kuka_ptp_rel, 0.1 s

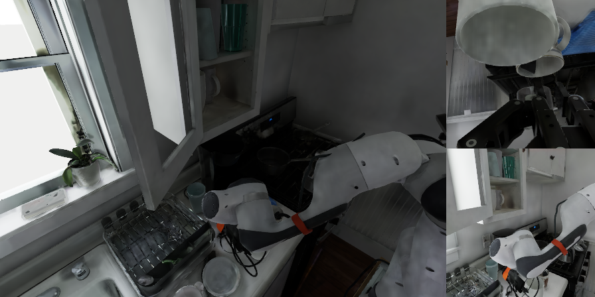R joints 23 7 20 -116 -37 89 148, 438 180 190, 5 -71 -70, 100 -2 9, 18. Camera 100 621 855, 66 -50 -56, -60 -80 0

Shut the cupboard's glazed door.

PTP_REL {A1 0.70, A2 -1.38, A3 0.73, A4 -1.07, A5 -0.92, A6 2.09, A7 -1.03}
GRIP(0.0)
